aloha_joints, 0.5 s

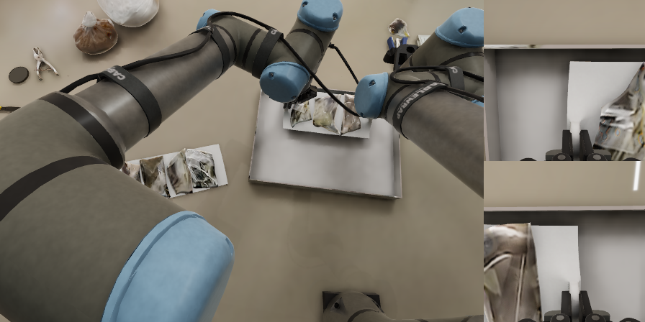R joints -86 -111 -110 -51 91 9, 554 -395 55, 1 0 -100, -10 -100 0, 9. L joints -118 -131 -75 -66 90 -22, 579 -148 56, -1 0 -100, -10 -100 0, 9. Camera 216 -28 695, 28 2 -96, 3 -100 -1
[-2.058, -2.283, -1.310, -1.153, 1.575, -0.387, 0.10, -1.504, -1.929, -1.914, -0.888, 1.591, 0.164, 0.10]

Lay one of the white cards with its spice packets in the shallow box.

[-2.059, -2.296, -1.320, -1.132, 1.578, -0.390, 0.00, -1.503, -1.948, -1.924, -0.861, 1.588, 0.166, 0.00]
